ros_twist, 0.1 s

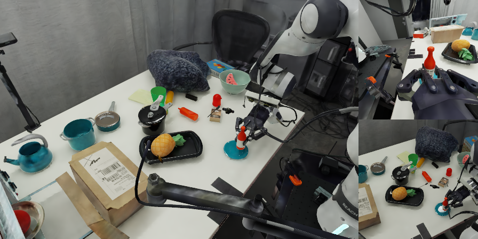R 394 -85 71, -3 95 -32, 100 1 -9, 32. Camera 109 588 747, 52 -57 -64, -74 -67 0

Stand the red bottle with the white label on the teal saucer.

twist: {linear: {x: 0.001, y: 0.000, z: -0.033}, angular: {x: 0.03, y: 0.01, z: 0.00}}
gripper: {position: 0.000}
